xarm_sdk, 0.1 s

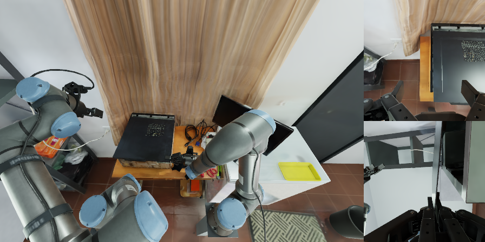R 310 13 222, 3 99 11, -5 11 -99, 6. L 373 375 532, 46 0 -89, 1 -100 0, 88. Camera -108 -61 1075, 65 -2 -76, 1 -100 3
right.set_servo_cartesian([309.6, 12.9, 221.9, -83.5, 3.3, -1.2])
right.set_gripper_position(56)
left.set_servo_cartesian([373.2, 375.3, 532.4, -180.0, -27.6, 0.3])
left.set_gripper_position(850)

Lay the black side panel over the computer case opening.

right.set_servo_cartesian([309.4, 14.9, 211.3, -86.4, 2.4, -0.9])
right.set_gripper_position(0)
